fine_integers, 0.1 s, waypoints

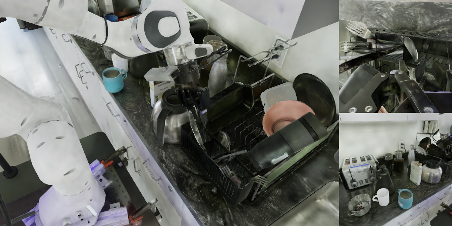R 384 -87 210, 1 -54 -84, -7 84 -54, 44. Camera 21 -498 775, 38 59 -71, 85 -53 0
38361,-8726,21028,1102,-30017,8732,4383

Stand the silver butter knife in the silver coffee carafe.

35602,-9349,22528,909,-30243,9379,4411
